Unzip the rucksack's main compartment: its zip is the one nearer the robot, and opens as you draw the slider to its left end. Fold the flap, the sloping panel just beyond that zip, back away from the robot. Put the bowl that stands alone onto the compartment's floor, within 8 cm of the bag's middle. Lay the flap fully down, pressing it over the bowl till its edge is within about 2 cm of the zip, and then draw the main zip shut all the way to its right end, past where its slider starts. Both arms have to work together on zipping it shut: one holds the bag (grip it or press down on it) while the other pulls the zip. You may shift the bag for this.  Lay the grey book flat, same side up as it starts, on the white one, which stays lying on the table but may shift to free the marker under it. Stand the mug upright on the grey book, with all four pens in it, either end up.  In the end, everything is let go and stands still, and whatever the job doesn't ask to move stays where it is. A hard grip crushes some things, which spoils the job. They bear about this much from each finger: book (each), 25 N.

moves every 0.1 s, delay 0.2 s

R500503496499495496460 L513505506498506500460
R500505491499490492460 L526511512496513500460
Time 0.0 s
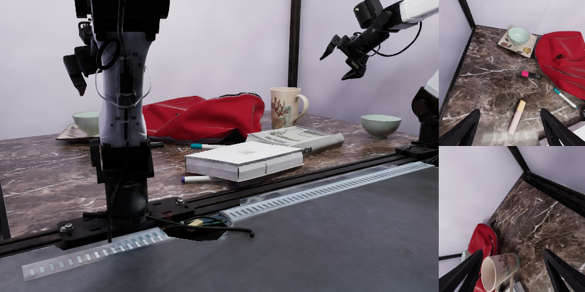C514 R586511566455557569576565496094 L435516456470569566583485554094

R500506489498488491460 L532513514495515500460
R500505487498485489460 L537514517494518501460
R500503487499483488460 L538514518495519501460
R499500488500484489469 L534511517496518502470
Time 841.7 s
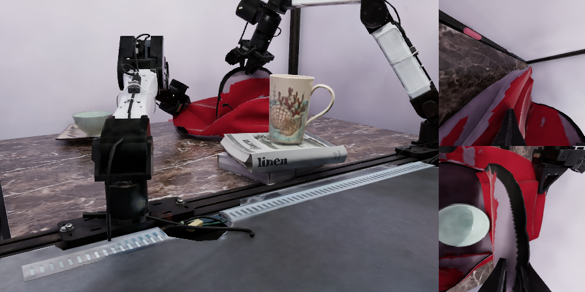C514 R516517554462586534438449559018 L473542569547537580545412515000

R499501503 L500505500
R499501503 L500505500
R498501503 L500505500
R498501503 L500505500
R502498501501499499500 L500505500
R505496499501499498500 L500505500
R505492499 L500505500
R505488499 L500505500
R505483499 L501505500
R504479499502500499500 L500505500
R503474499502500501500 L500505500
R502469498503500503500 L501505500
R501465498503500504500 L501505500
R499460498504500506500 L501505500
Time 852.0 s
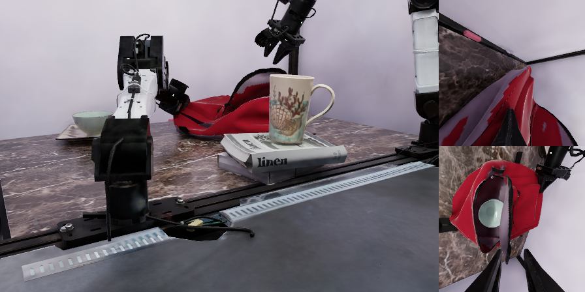C514 R534504539458583537438444554036 L472541569547537580545412514000

R501508498497501498500 L502507499
R501507499 L501507499
R500505499 L502507499
L502507499
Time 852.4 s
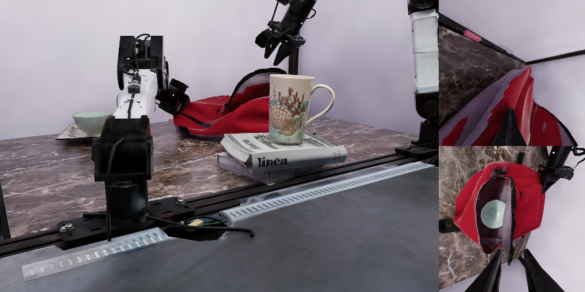C514 R535506538459584535437446556036 L472541569547537580545412514000

L502507499
L502507499
L501507499
L502507499
L502507499
L502507499
L502507499
L502507499
L502507499
R495501503501499502495 L502507499
R490503506502499503495 L502507499
R488508508501499503500 L502507499
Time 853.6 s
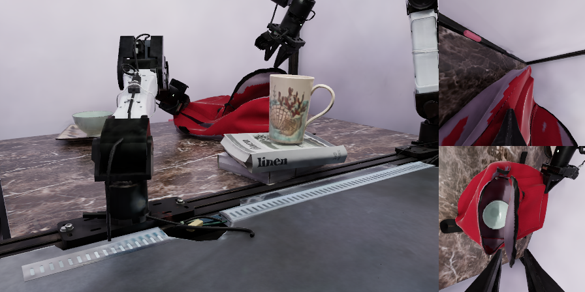C514 R535507538460585535437447557035 L472541569547537580545412514000

R486513509 L502507499
R487517509 L501507499
R489517507 L502507499
R491515505500498500500 L502507499
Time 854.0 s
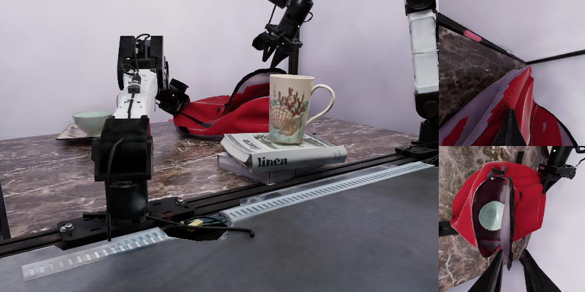C514 R532509541458584535439446557031 L472541569547537580545412514000

R493514504500498499500 L502507499
R495514504 L502507499
R497514503500498498500 L502507499
R498514503500498498500 L502507499
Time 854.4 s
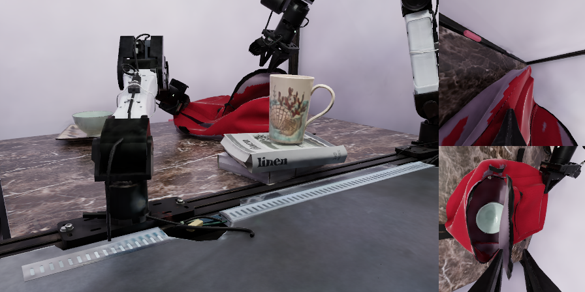C514 R531511541459584535438447558031 L472541569547537580545412514000

R498513502 L502507499
R498512502500498498495 L501507499
R498509501500498498495 L502507499
R498508501500498499494 L502507499
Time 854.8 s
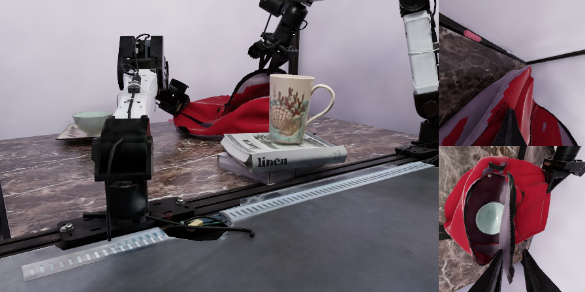C514 R531513542460585534438448558030 L472541569547537580545412514000

R498506501501498499494 L502507499
R499505501501498499494 L501507499
R499505501501498499494 L502507499
R499505501500499500494 L502507499
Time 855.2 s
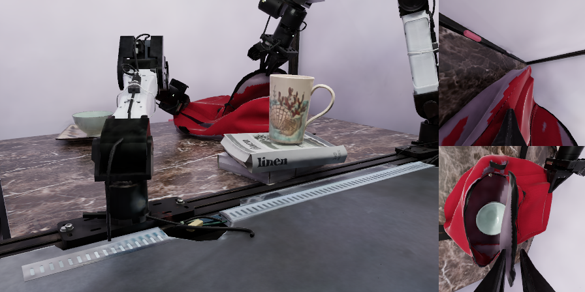C514 R531514542461585534437448558021 L472541569547537580545412514000

R499504501500499500494 L502507499
R499502500500500500494 L502507499
R499500500500500500494 L502507499
R500500499500500500495 L502507499
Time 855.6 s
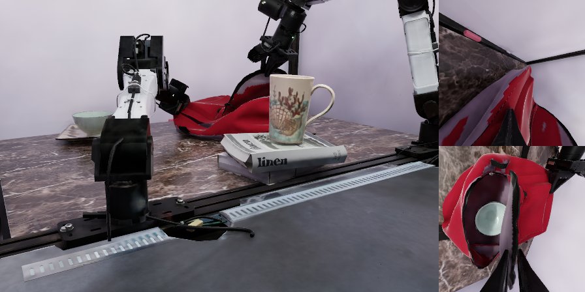C514 R531515542461585534437448557014 L472541569547537580545412514000

R500499499500500500495 L502507499
R501500499500500500495 L501507499
R502501498500500499495 L501507499
R502501498499500499495 L502507499
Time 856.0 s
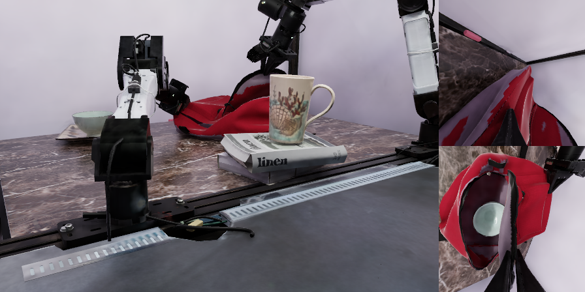C514 R530515543460585534437447557010 L472541569547537580545412514000

R502501498499500499507 L502507499
R502500499 L502507499
R502500498 L501507499
R502500499 L501507499
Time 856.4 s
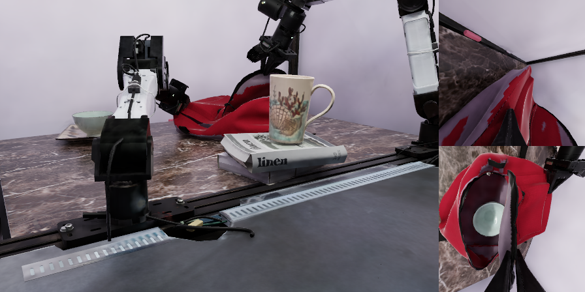C514 R530515543460585534437447557010 L472541569547537580545412514000

R502501499 L501507499
R502500499 L502507499
R502500498 L502507499
R502500498 L501507499
R502500499 L501507499
R502500499 L501507499
R502500499 L501507499
L501507499
L501507499
L501507499
L502507499
L501507499
L501507499
L501507499
R502498499 L502507499
R503496498 L501507499
R503495497501500500500 L501507499
R504492497 L501507499
R504491497501500501500 L501507499
R505489497 L502507499
R505489497 L501507499
R505489497 L501507499
R505490497 L501507499
R505490497 L501507499
R504490497 L501507499
R504490497 L501507499
R504490497 L501507499
R504491498 L501507499
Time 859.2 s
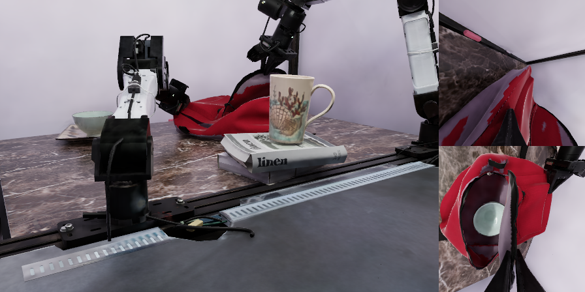C514 R530514543460585534437447557010 L472541569547537580545412514000

R503494498 L501507499
R501497499 L500508499
L499508499
L499508499498498501500
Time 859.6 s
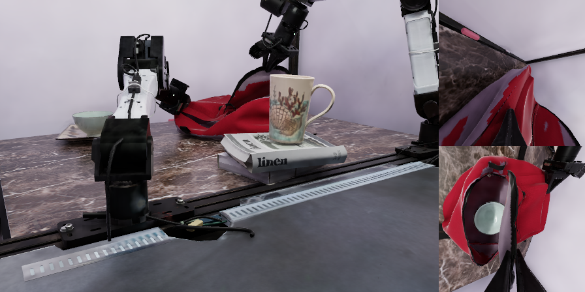C514 R532512542459585534437447557010 L473541569548537580545412514000

L498508499498498501500
L499508499498498501500
L498505500
L499505500
L498505500
L499507500
L498507500
L498507500
L498508499498498501500
R496496501502500503500 L498508499498498501500
R494491502504501506500 L499508499498498501500
R493490502506501509500 L498506500
R493490503508501512500 L498505500
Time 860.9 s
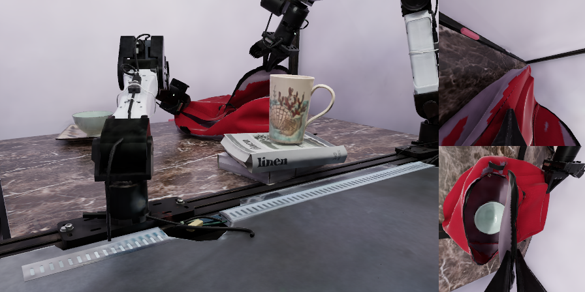C514 R532512542460584535437446557010 L473541569548537580545412514000

R494492502509501513500 L498506500
R495494501509501513500 L498507500498498501500
R496496500508501512500 L498507500498498501500
R498498500507501511500 L498507500498498501500
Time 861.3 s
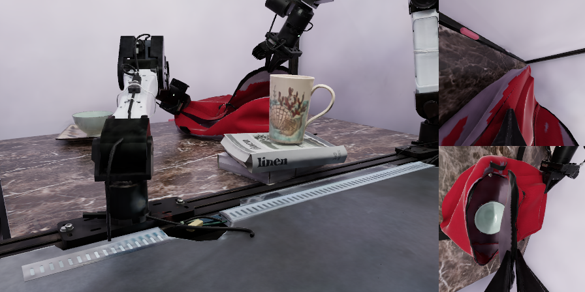C514 R533513540455580539440441554010 L473541569548536580545412514000

R499500499506501509500 L498508499498498501500
R500502499504500507500 L498508499498498501500
R500503499503500505500 L498509499498498501500
R499502500502500504500 L497507500498498501500
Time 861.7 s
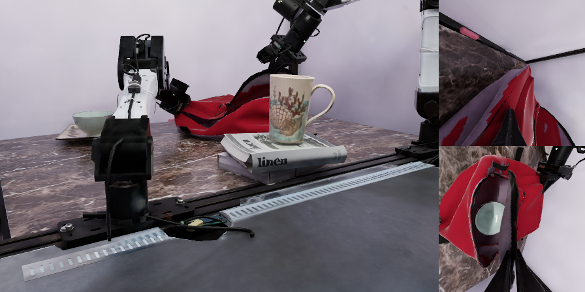C514 R535514538451576543444435551010 L473541569548536580545411513000

R500504500502500503500 L497506500498497501500
R501505499502500503500 L497506500498497501500
R502507498 L497509500498497501500
R503508498 L497507500498497501500
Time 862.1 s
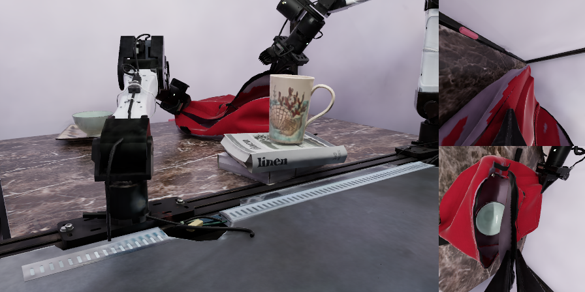C514 R536515538449574544445433550010 L473541569548536580545411513000

R503509497 L496507500498497501500
R502509498 L496506500498497501500
R501508499 L495506500498497501500
R500508500 L495506500498497501500
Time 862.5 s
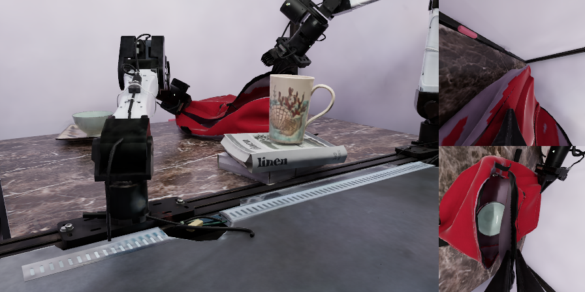C514 R537515537448572545447431549010 L474541569549536579545411513000

R500507500 L495507500498497501500
R500507500 L495507500498497501500
R500507500 L495507500498497501500
R500507500 L495507500498497501500
R500507500 L495507500498497501500
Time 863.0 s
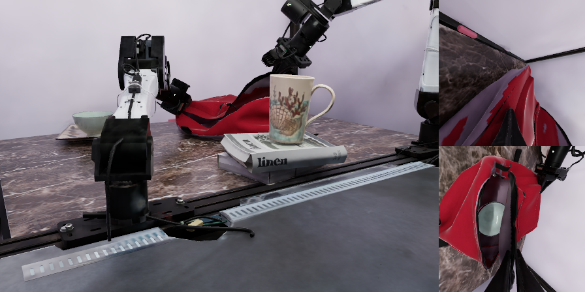C514 R537515537448572545447431549010 L474541569549536579545411513000

R500506501 L495507500498497501500
R500505501 L495507500498497501500
R500504501 L495507500498497501500
R500504501 L495508500498497501500
